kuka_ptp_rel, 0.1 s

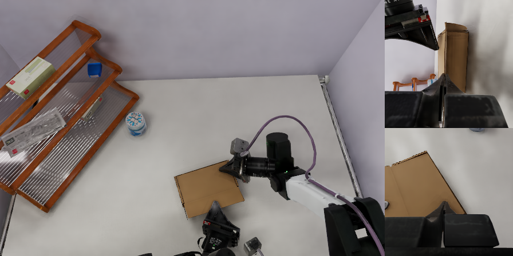R joints 11 102 47 13 -58 -37, 350 -103 72, 23 91 -35, 97 -25 0, 0. L joints -77 119 48 50 -50 62, 237 -78 66, 88 -42 -24, -30 -9 -95, 1. Camera 58 13 918, 46 -3 -89, -4 -100 1

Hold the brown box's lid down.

R: PTP_REL {A1 0.00, A2 0.20, A3 -0.07, A4 0.26, A5 0.00, A6 0.00}
L: GRIP(0.0)
